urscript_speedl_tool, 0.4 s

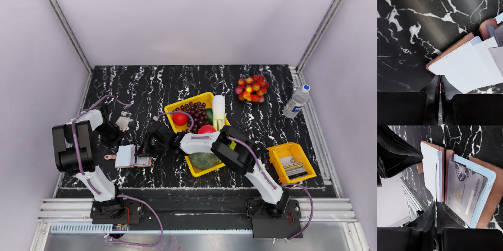R -229 916 397, -80 57 18, 58 81 4, 1. L -335 947 425, 19 98 1, 82 -15 -55, 0. Camera 963, -1 86 50, 100 1 0

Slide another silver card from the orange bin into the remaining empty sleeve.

speedl(in_tool([-0.003, -0.002, -0.001, 0.00, 0.00, 0.00]), a=5) # right
rq_move(255) # right
speedl(in_tool([0.000, 0.000, 0.000, 0.00, 0.00, 0.00]), a=5) # left
rq_move(255) # left
